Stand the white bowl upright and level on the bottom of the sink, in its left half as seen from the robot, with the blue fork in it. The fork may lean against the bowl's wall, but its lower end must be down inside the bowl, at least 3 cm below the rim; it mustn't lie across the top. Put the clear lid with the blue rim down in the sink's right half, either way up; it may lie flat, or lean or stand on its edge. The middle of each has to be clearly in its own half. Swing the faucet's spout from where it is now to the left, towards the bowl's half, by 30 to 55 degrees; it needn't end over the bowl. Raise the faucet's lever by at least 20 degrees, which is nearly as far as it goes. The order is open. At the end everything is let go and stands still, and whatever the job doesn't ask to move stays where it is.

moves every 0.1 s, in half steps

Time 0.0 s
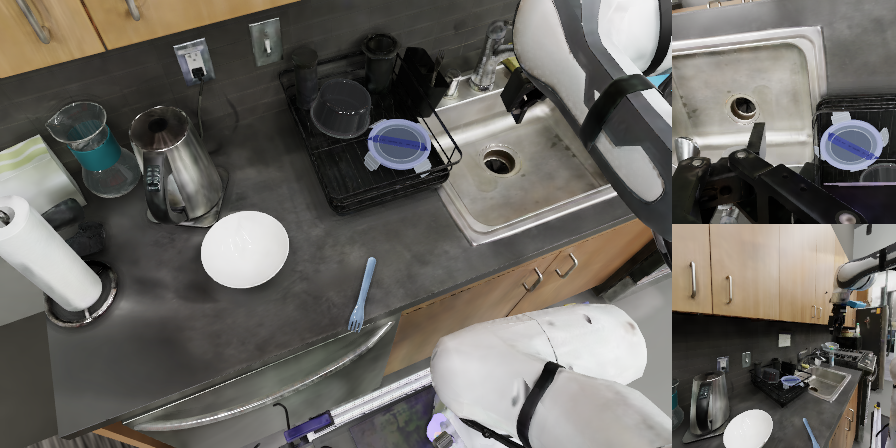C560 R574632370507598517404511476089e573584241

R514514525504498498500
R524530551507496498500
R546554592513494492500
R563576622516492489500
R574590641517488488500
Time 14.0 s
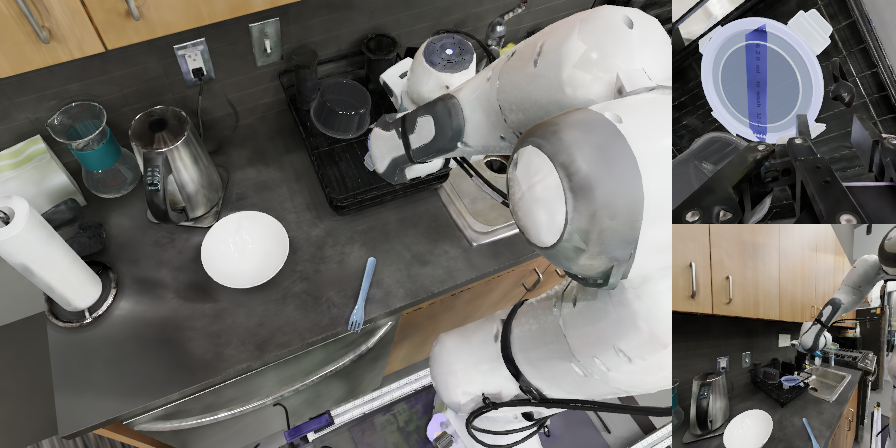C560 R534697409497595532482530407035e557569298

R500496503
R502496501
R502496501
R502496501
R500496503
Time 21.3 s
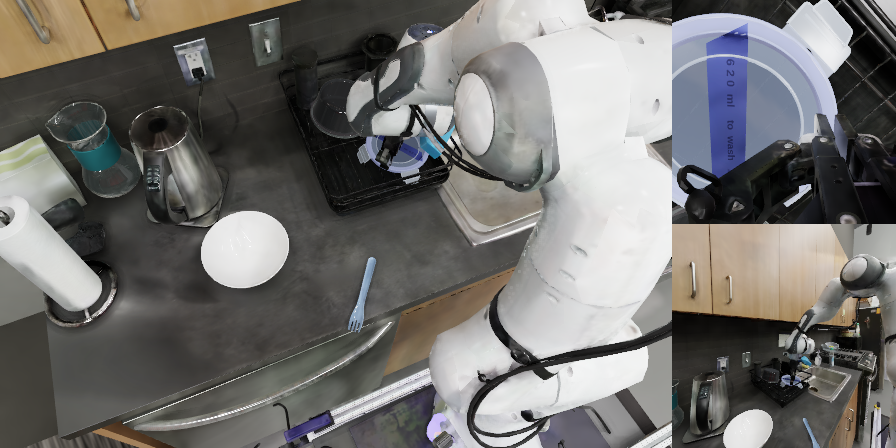C560 R525716413489599502451496413010e552577323

R464482508493558502491
R466484512493558502491
R468484516493558502491
R470486520493556502491
R472488524492556501491
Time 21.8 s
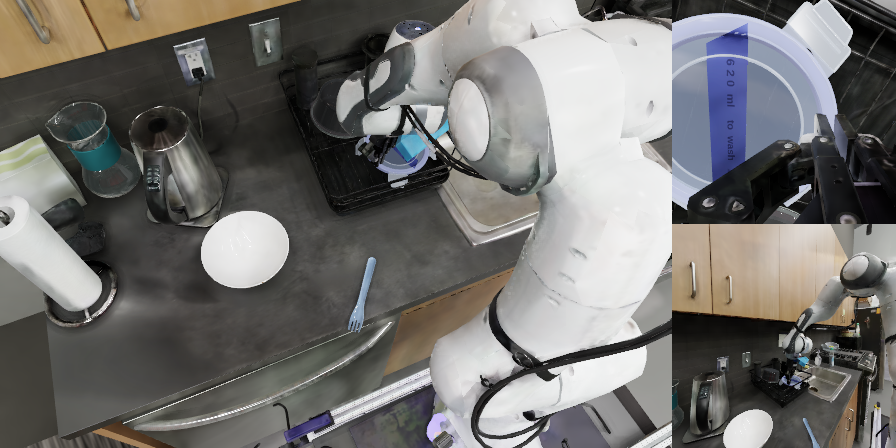C560 R520714414488599503426494434010e550577323

R474492525490556503491
R472494527489558502491
R475492524492554501491
R476486522494548501491
R481464516504534501491
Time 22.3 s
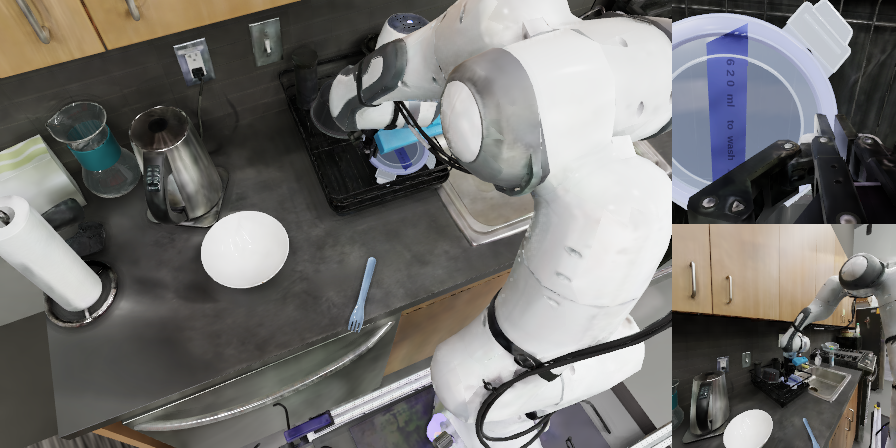C560 R517712418488599505409491459010e549577323

R487444510512522501491
R494422505522514501491
R498406496528510499491
R504394485531508498491
R505386476533508500491
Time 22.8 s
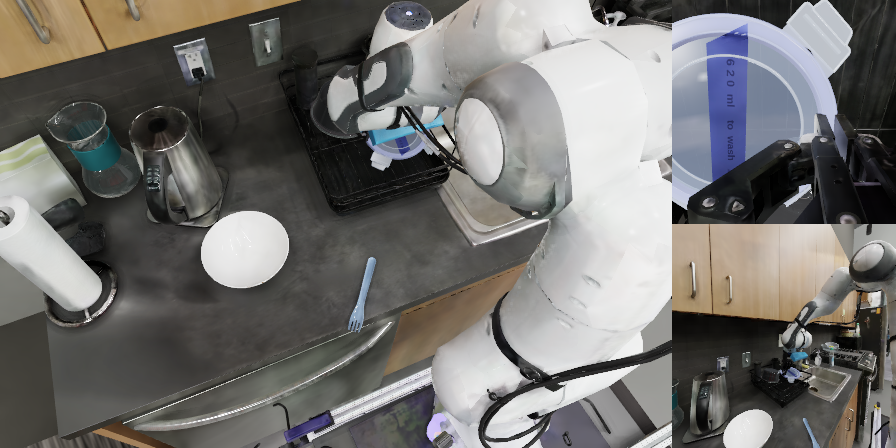C560 R515699421489597521407497463010e551573314

R518390466528508499491
R534396458527508498491
R574424435514510495491
R608448419504512495491
R642470404492514494491
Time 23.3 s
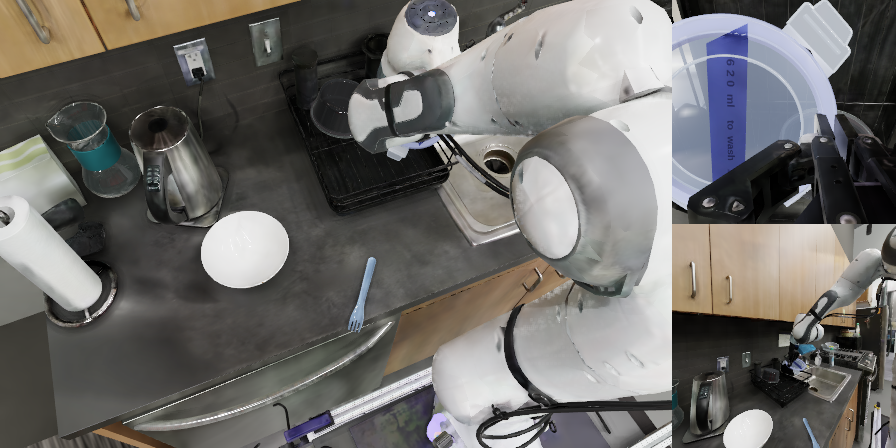C560 R525685414492594532406503467010e558569295

R660480393485514494491
R666482392482510494491
R665482394482508494491
R668490416481508496491
R670498437482508497491
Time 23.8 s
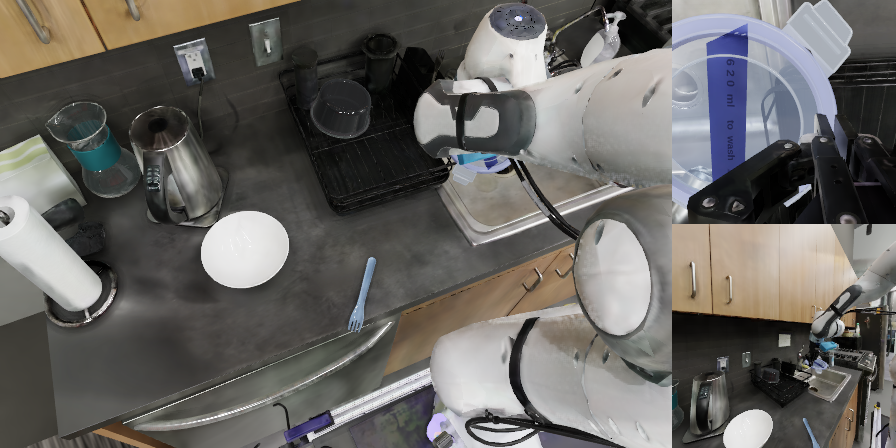C560 R557684398498597523404505474010e565569279

R669514482481508498491
R667528518483508500491
R656540562483506500491
R650550597483506500491
R642558624482506501491
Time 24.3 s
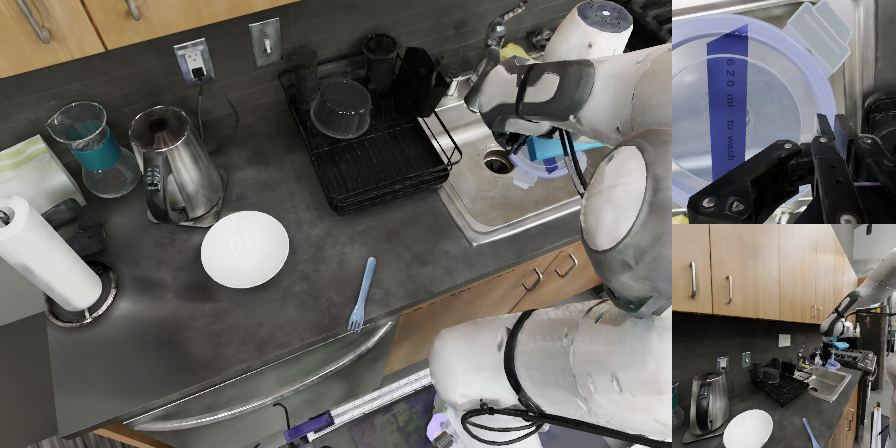C560 R586688401498599517402502478010e567569288

R640566640482506501491
R638570646482506501491
R638570649482504501491
R635574646482504501491
R635578644483502502491
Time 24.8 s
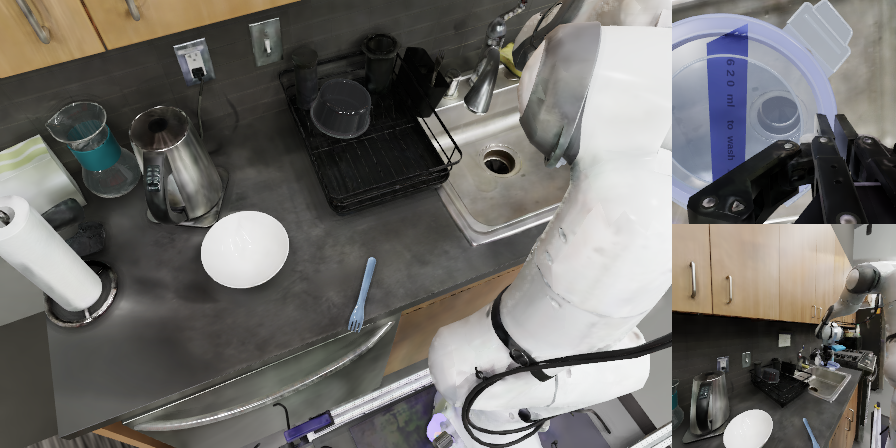C560 R611699422498600509402499482010e566577322

R615594626485502504491
R593610610486502505491
R560630583489500504491
R536642562491498506491
R518646543494498505491
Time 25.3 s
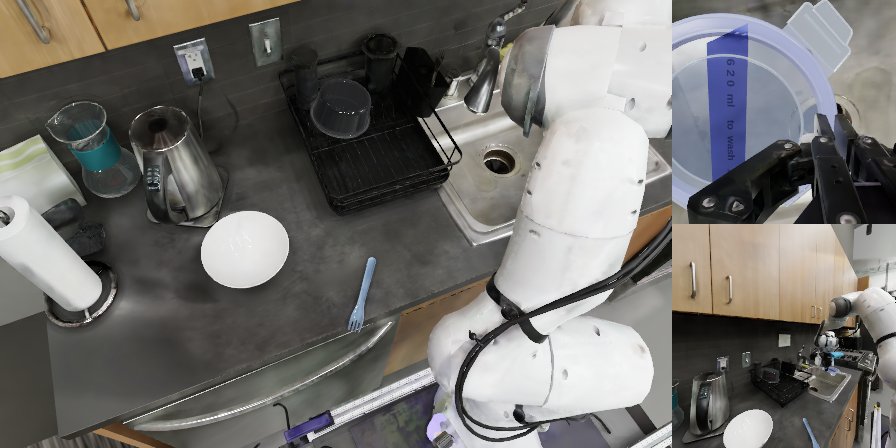C560 R626721434496600502401497484010e571595346

R509646534
R507622530
R506600529
R503560530
R500528530
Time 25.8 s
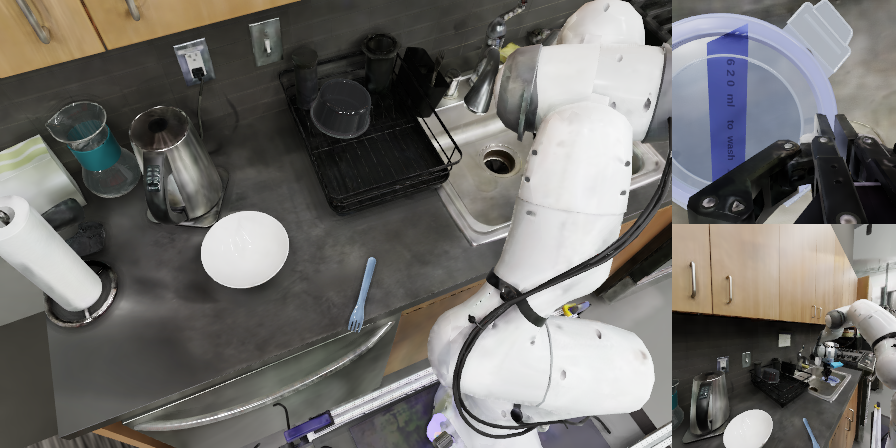C560 R628742434496600500401496484010e575607355

R498506529
R497496528
R496496525
R494498521
R495502516
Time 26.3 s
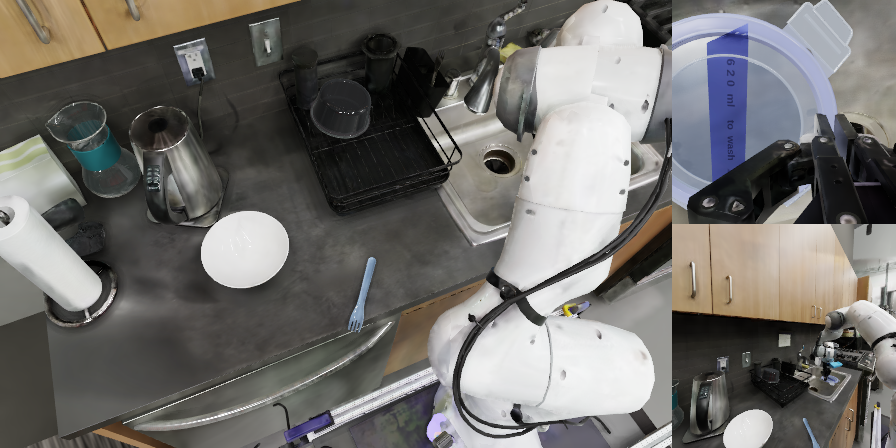C560 R628741437496600502401496484010e575608356

R497504510
R498504503
hold
hold
hold
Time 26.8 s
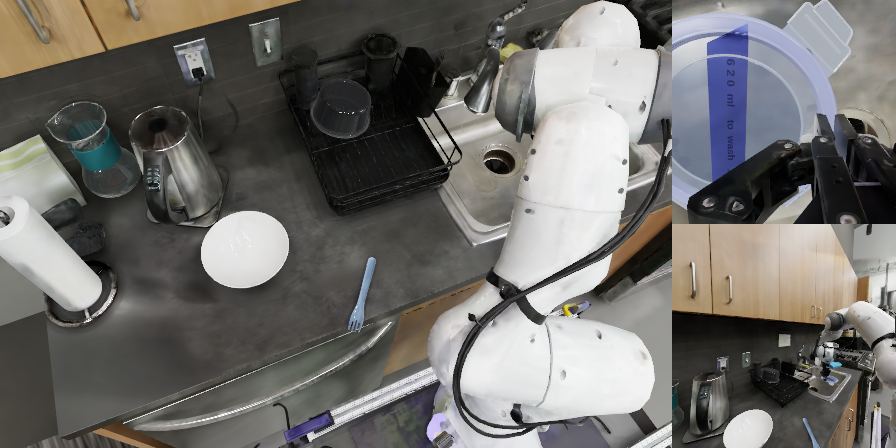C560 R628742438495600502401496483010e575609356

hold
hold
hold
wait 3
R501528498
R501556498
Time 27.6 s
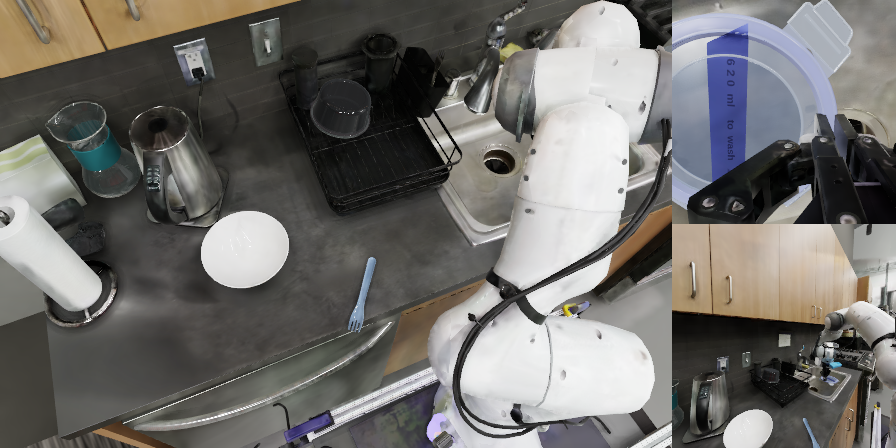C560 R627743438495600501401495483010e575610357

R501584498
R502602504
R507596510
R509584514505500496491
R511568516505500496491
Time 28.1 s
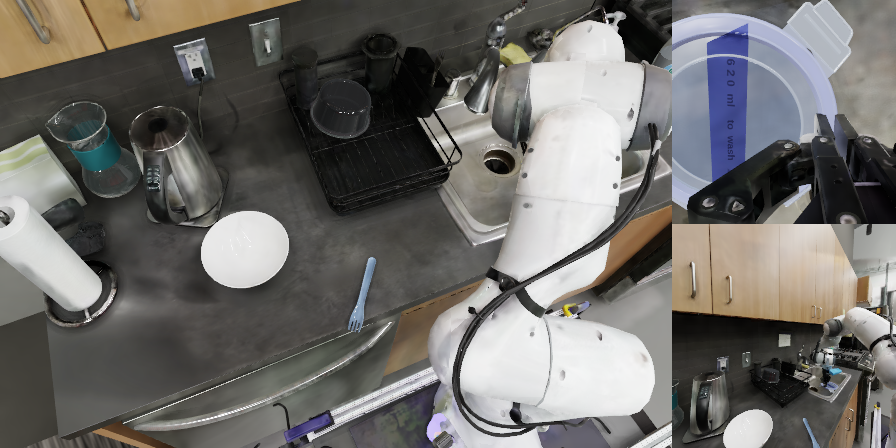C560 R626757436494600499402494483010e577618360

R511556516507500498491
R511538516507500498491
R509524514507500498491
R509514514505500496522
R506508515505500496522
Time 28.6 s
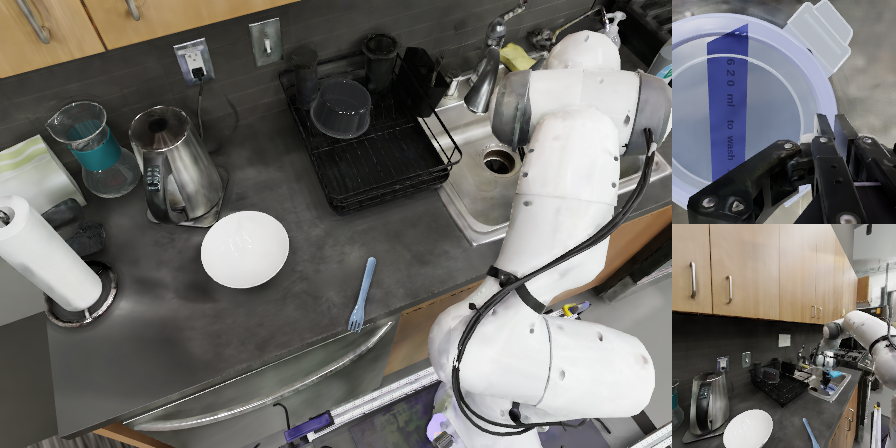C560 R627762436494600500402494483014e579622362

R506508512504500498522
R506510509504502498513
R504510505
R503510502
R502506501
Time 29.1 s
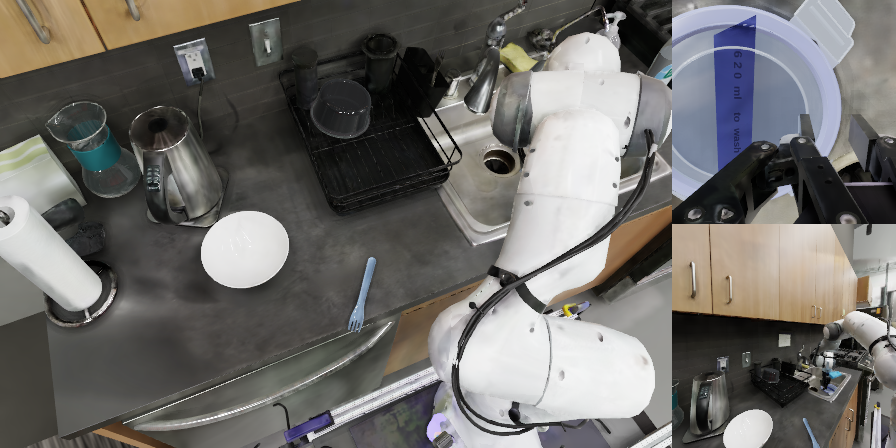C560 R628763437495600502401495483032e579622362

hold
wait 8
R498468496
R496440492
R495394486
R492356477
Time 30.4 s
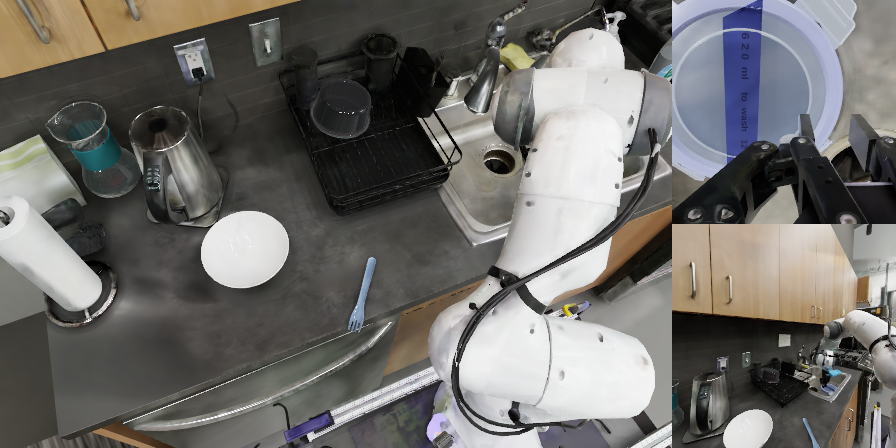C560 R628757440495600505401496484032e579619360

R489330462
R484320451493498500500
R469324432490500500500
R455334416490502500500
R431360388487506500510
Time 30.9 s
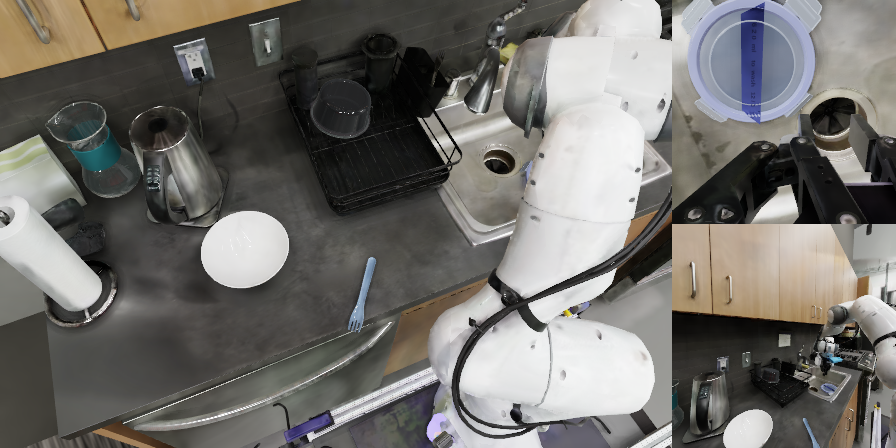C560 R627727438495600505401496485032e574600350

R411378366484510501510
R389402344482514501516
R378416333482516501508
R371426328482518501515
R371430326483518500509
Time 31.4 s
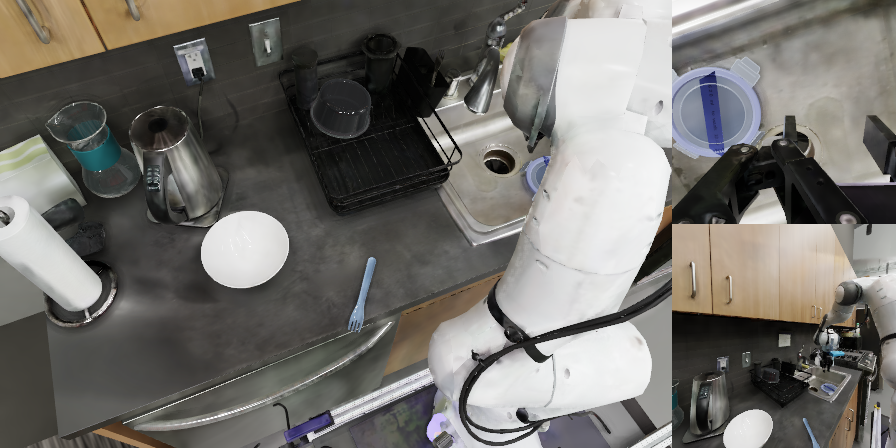C560 R609711417496600497400495495055e566581331

R368434329484518501515
R366438332484516501507
R361448338487516500512
R359456344487516500505
R354468351490514500506
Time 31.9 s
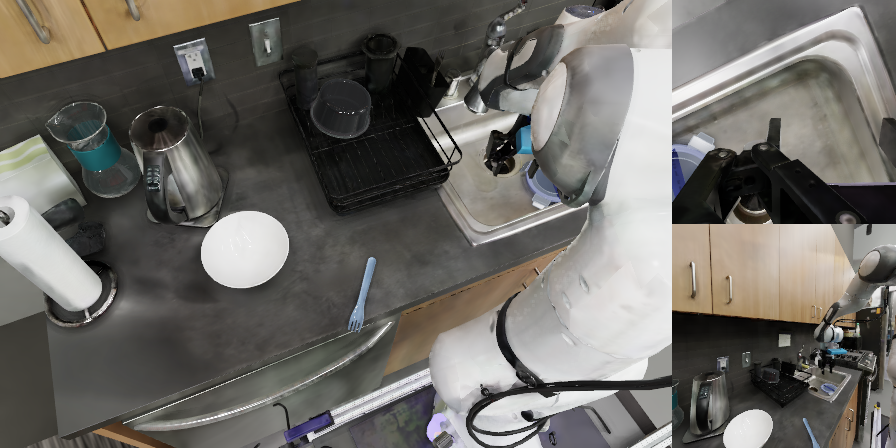C560 R585703394495599488400496506070e565571306

R352476357491514498500
R352484361491512498500
R354490365492512497500
R354498371492512497500
R356504375492512497500
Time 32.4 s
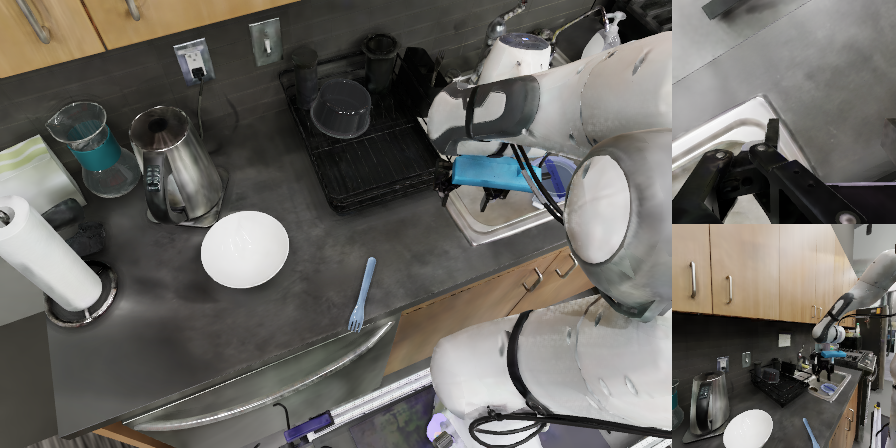C560 R557702373495599484401497514072e565568287

R356508379492512497500
R353510382493512500500
R352510387493512500500
R354512388493512500500
R359512394493512500500
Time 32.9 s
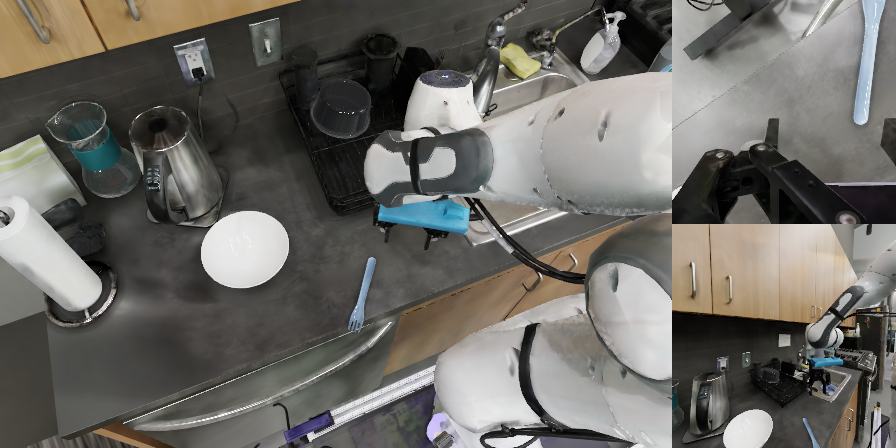C560 R528704355495598479402499521072e565569278

R367514400494512501500
R394512421496510499500
R420510437498508499500
R457508460498506499500
R480508477
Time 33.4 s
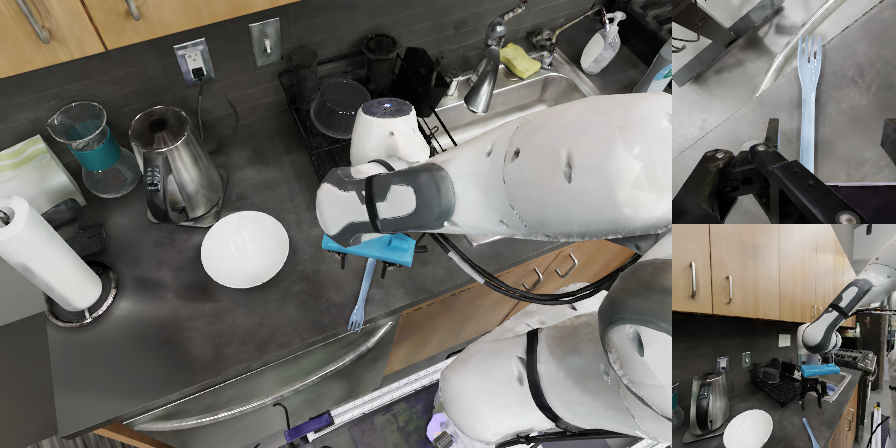C560 R510706343494597477403500525072e564569277

R495506486
R500506490
R500506490
R500506490
R502506491
R500504493
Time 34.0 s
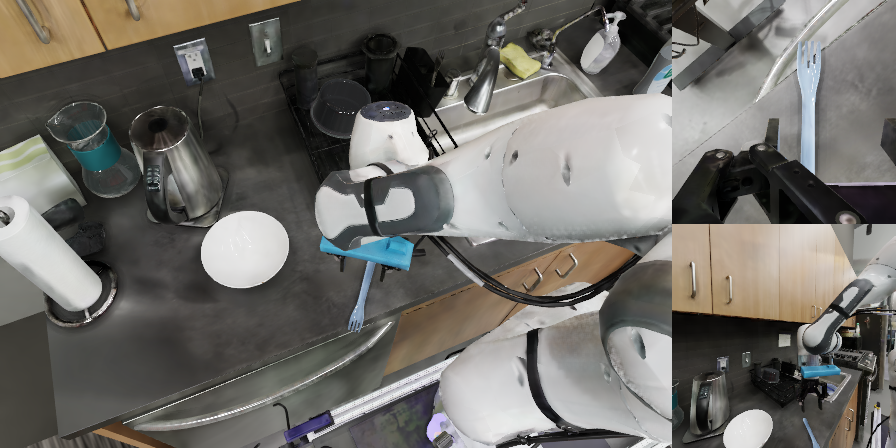C560 R510706342494597477403500526072e564569277

R500502497
hold
hold
hold
hold
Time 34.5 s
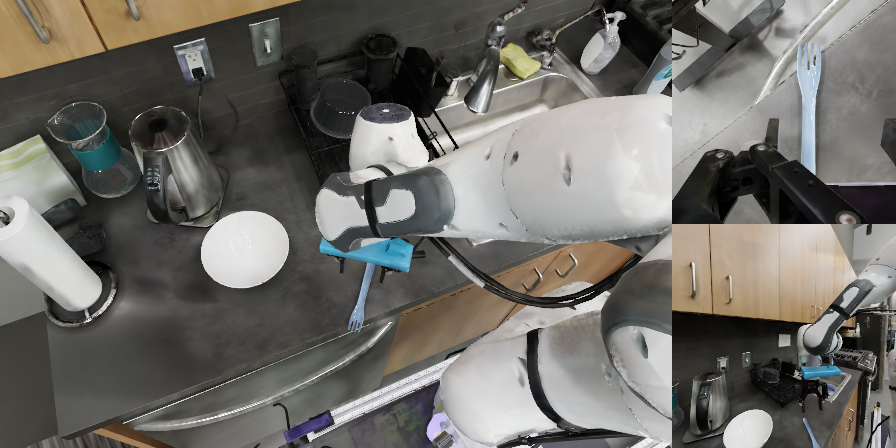C560 R510707341494597477404500526072e565569278

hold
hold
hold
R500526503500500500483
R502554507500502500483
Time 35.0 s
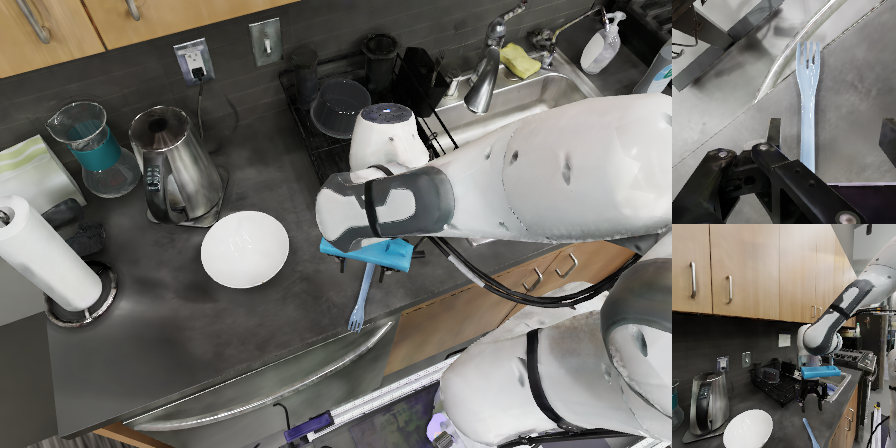C560 R510707342493597478404500527065e564569279

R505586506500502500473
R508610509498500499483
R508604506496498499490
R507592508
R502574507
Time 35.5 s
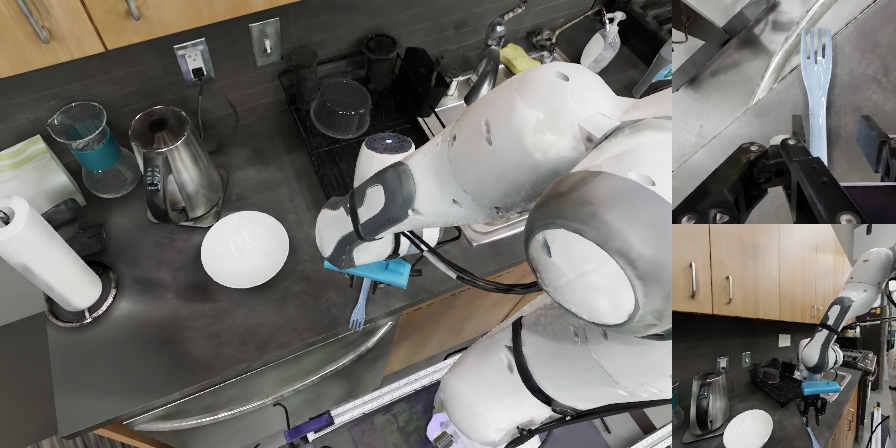C560 R511723342493597478404500529042e555568293

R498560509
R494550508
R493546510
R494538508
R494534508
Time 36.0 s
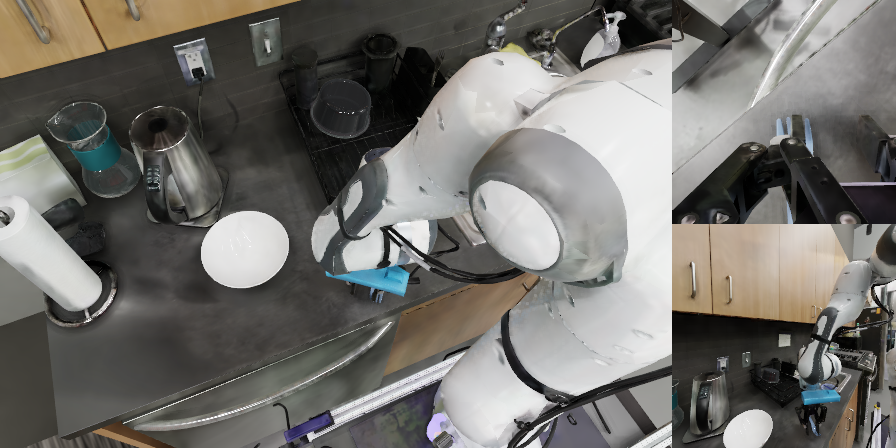C560 R512731343493597477404500529042e548570303

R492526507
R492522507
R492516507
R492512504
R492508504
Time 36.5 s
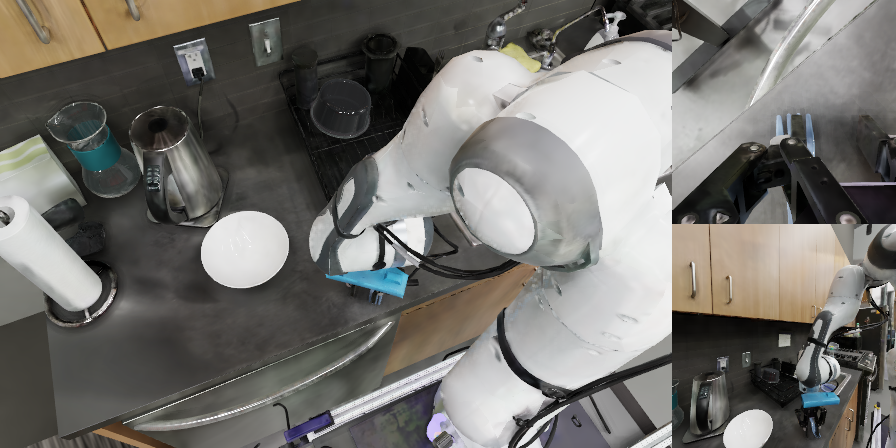C560 R512734343493597477404500530042e545571306

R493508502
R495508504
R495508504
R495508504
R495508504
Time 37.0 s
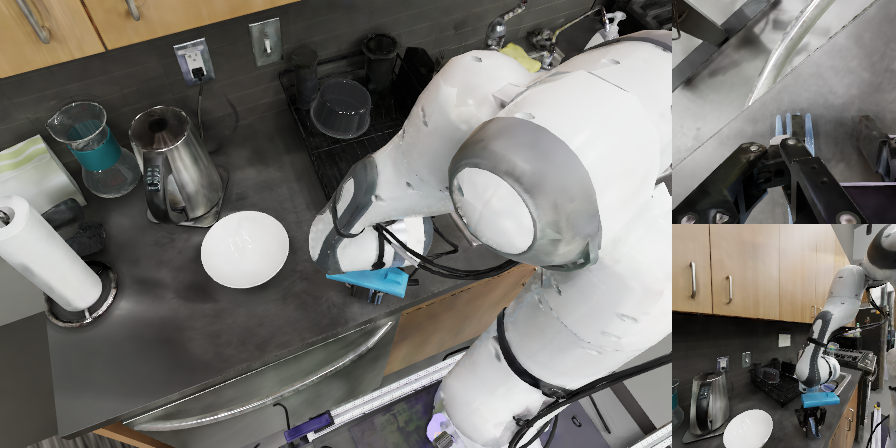C560 R512734343493597477404500529042e545571306

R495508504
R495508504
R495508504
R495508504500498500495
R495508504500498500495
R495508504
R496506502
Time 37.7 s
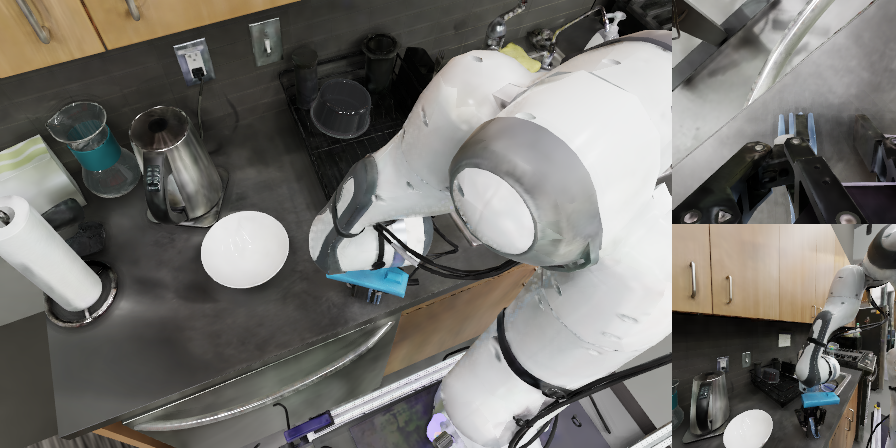C560 R511734343493597477404500529038e545571306

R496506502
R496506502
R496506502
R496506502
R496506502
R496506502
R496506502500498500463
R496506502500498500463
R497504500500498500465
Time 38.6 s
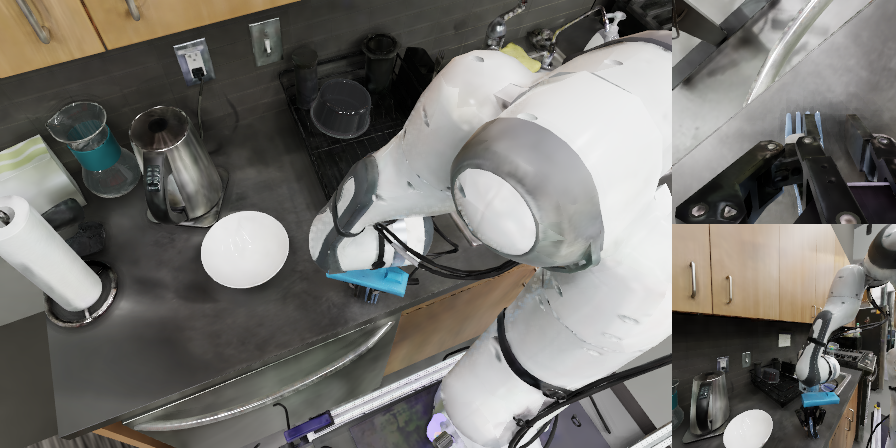C560 R511734343493597477404499529021e545571306

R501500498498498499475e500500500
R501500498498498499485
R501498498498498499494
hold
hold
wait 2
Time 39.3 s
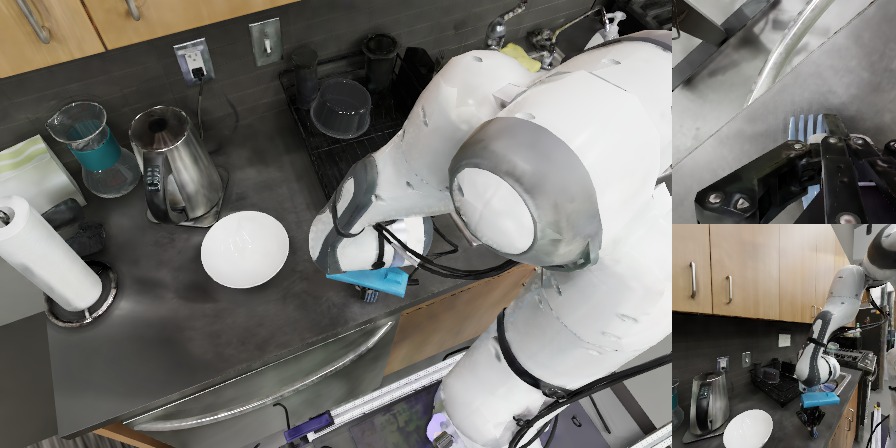C560 R511734343493597477404500528000e545571306

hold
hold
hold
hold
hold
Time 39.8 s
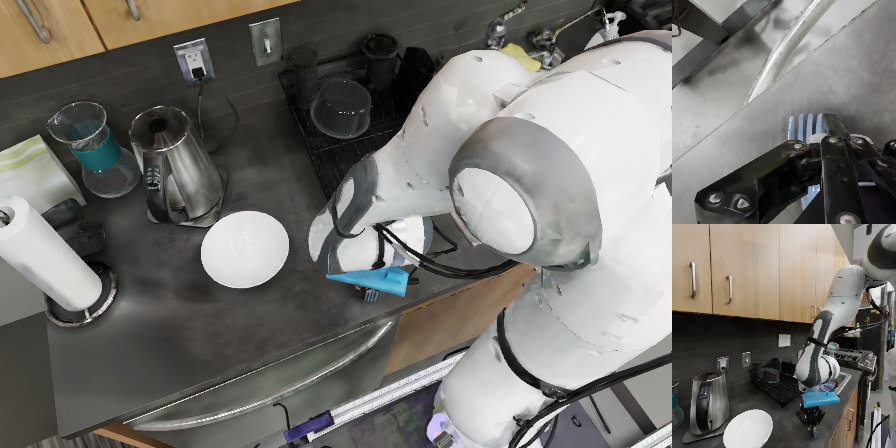C560 R511734343494597477404500527000e545571306

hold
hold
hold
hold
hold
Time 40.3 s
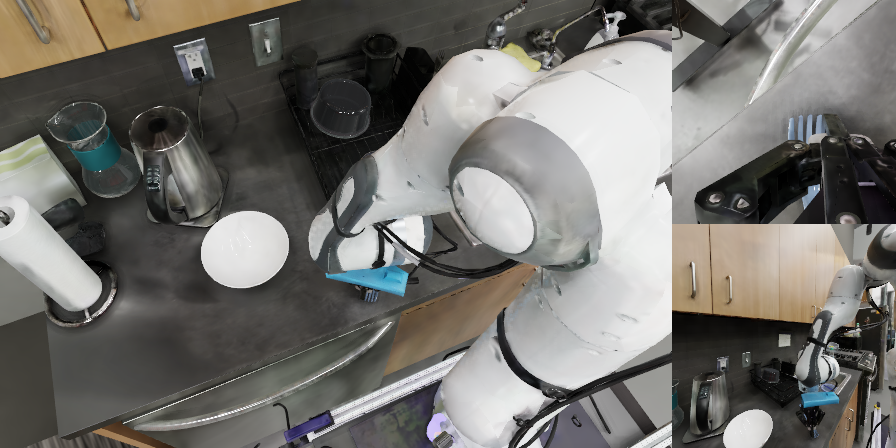C560 R511734343494597477404500528000e546571306

R500472503
R502448504
R507422518502498501516
R513408530503498502516
R528414556503496502540
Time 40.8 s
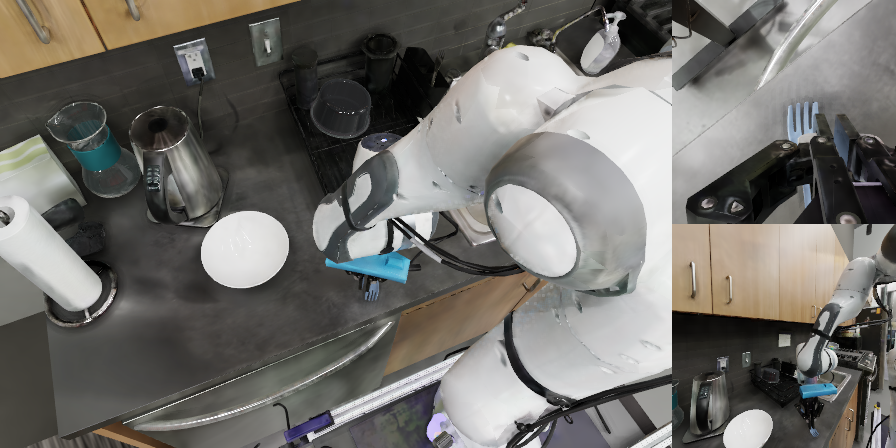C560 R512725346495597476403502526014e551569300

R540426577503492502540
R541448578502492504540
R536466572500490503540
R521484546500492503532
R508496523499492502523
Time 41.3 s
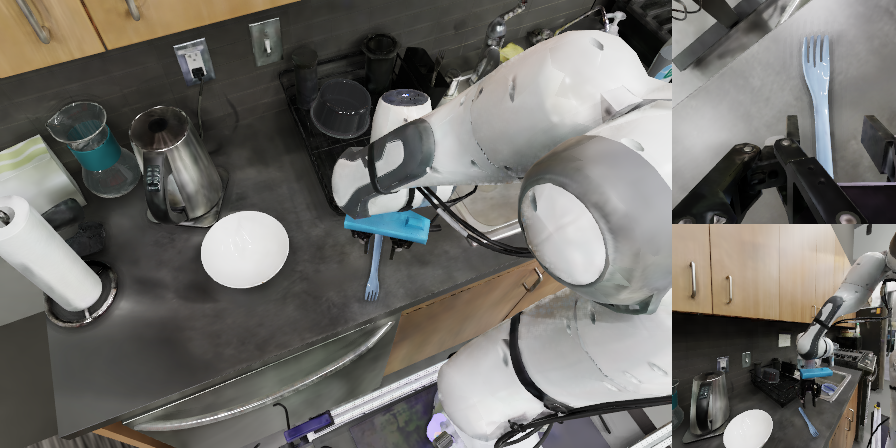C560 R519715358495597477403500525052e557568295

R500504507499492502514
R498506503499492502505
R498508503499494502500
R498508503499494502500
R498506503
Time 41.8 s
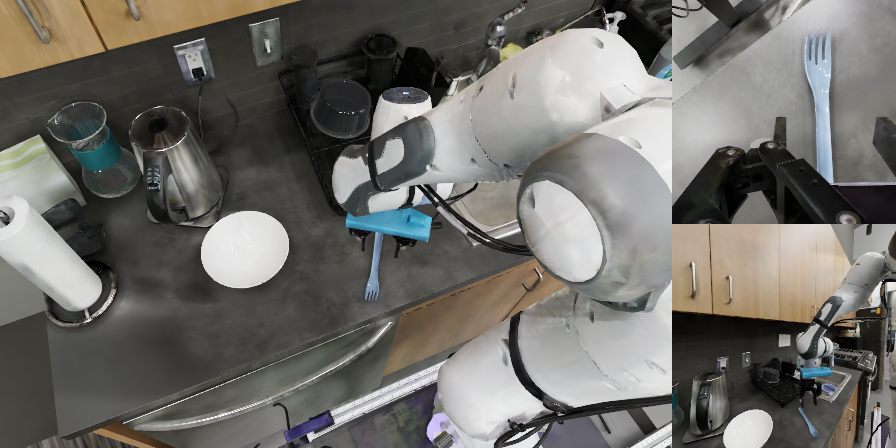C560 R520716358495597477403500522062e557568296

R498506503
R498504503
R496502502
hold
R496498499
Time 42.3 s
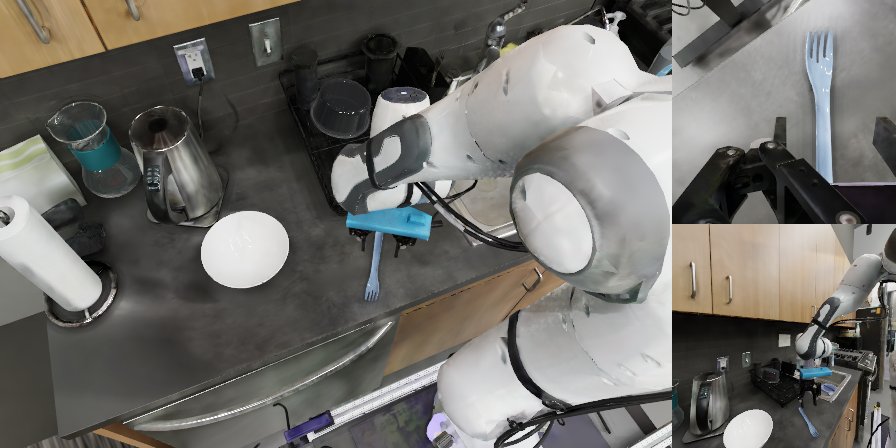C560 R520716359495597476402501521062e556569297

R496498499
R496498499
hold
hold
hold
hold
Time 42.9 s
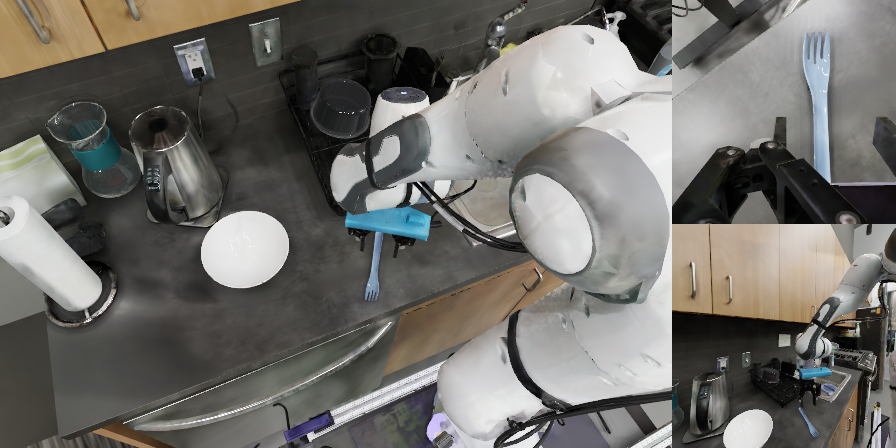C560 R519716359495597476402500522062e556569297

hold
hold
R498522503502496501480
R495546506502492501480
R494564508500492500483
R495576504500492497492
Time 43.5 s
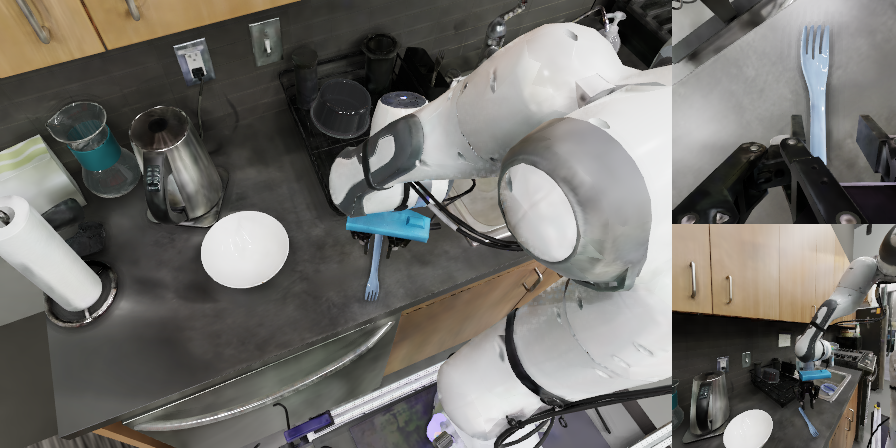C560 R519720360494597477402499519042e554569301

R495572504500494497500
R494564505
R492556504
R492550504
R493544502
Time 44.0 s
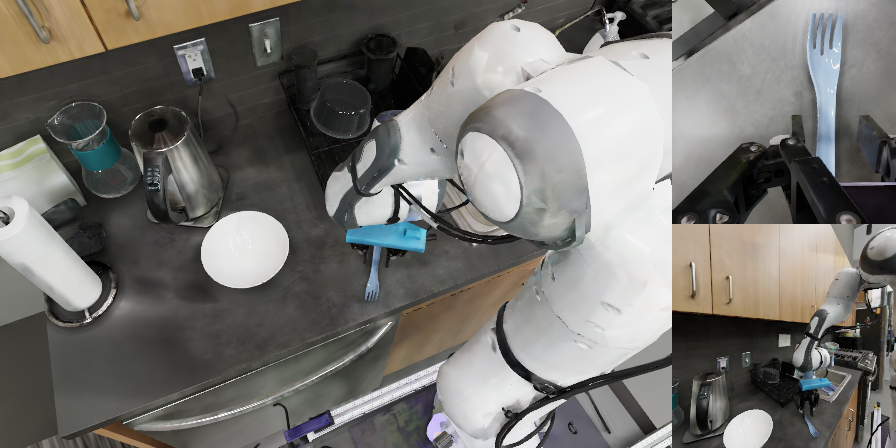C560 R518730360495597476402499517042e548572310

R495538504
R495532504
R495526504
R495520504
R496516502
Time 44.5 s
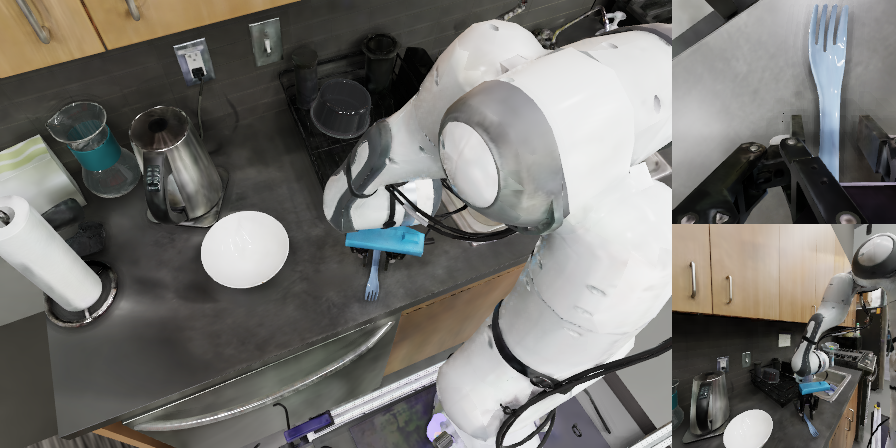C560 R518733360495597476402500517042e546574314

R494514501
R494512501
R494510501
R496510502
R497508500
R497508500
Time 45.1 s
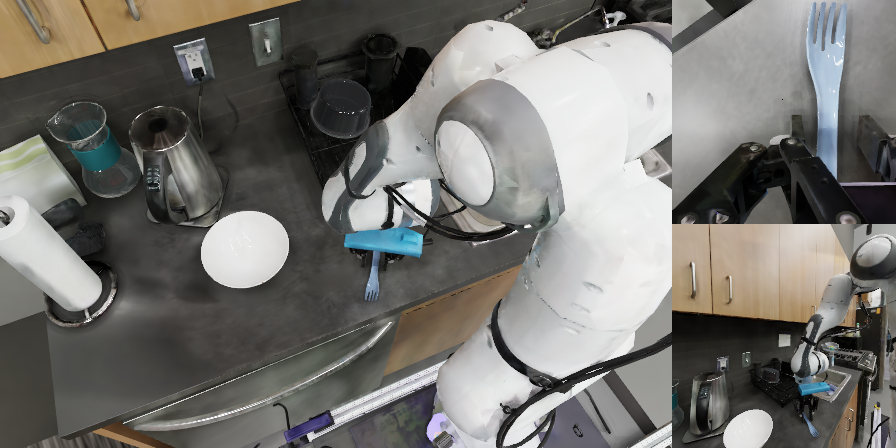C560 R518734360496597476401500517042e545574315

R500506500
hold
hold
R503500502500500500495
R502498501500500500495
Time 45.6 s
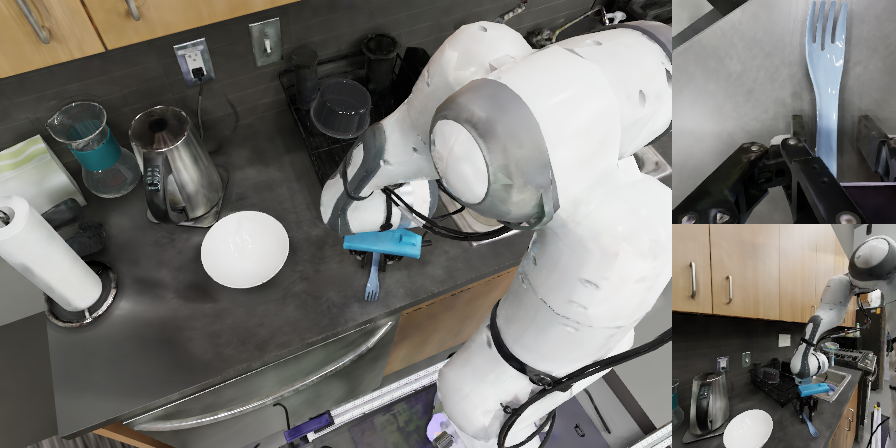C560 R518735360496597477401500517039e544574316

hold
hold
hold
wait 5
R501498498500500500463
R501498498500500500463
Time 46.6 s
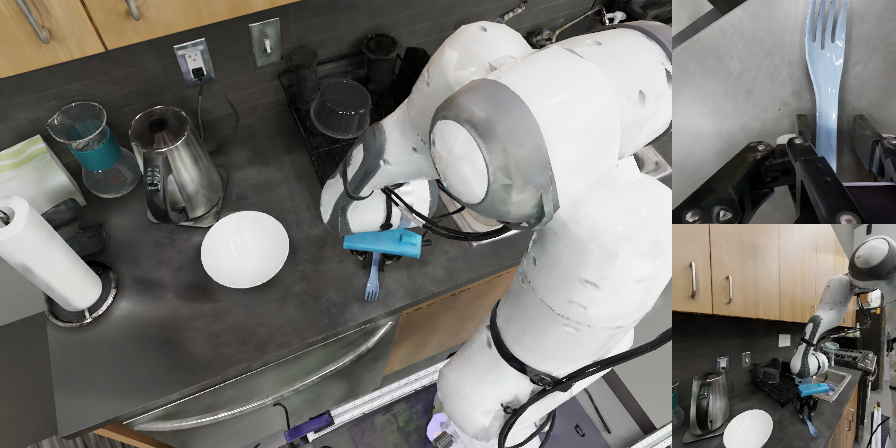C560 R518735360496597477401500516030e544574316

R501498498500500500466
R501498498500500500475
R501500498498500499485
R501500498498500499487
R501500498498500499487
R501500498498500499487
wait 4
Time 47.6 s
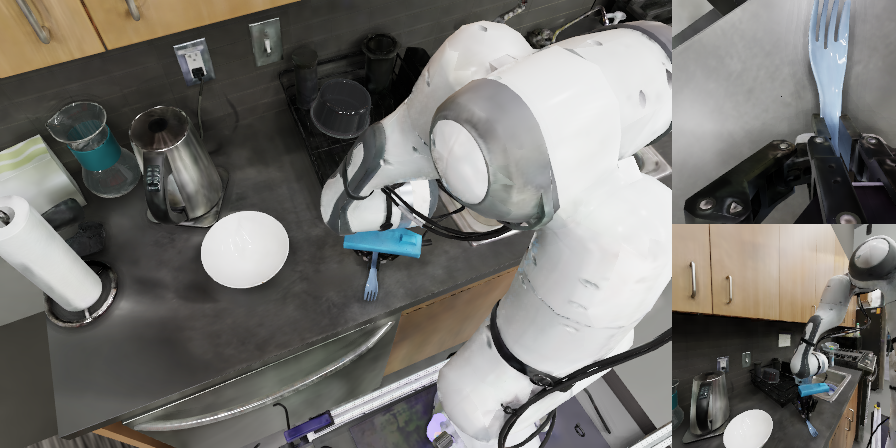C560 R518735360496597476401500517014e544574315

hold
hold
hold
hold
R498478483
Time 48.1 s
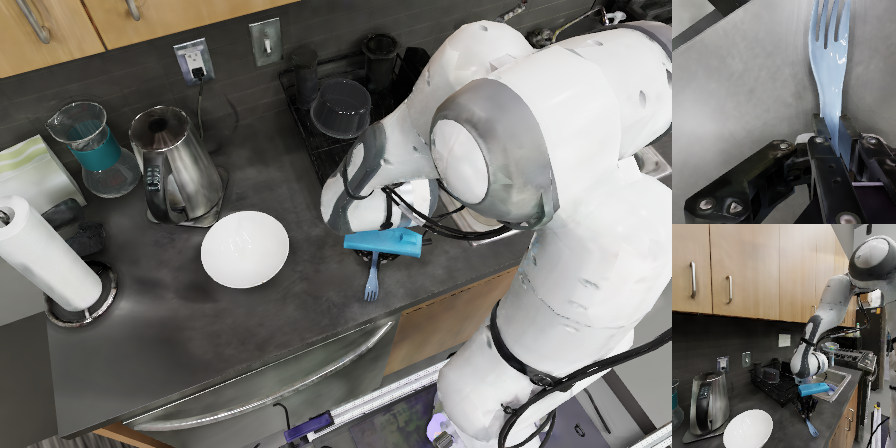C560 R518735360496597476401500516014e545574315

R494458468
R479434454
R468414446
R444400441505502504490
R426394439506500505490
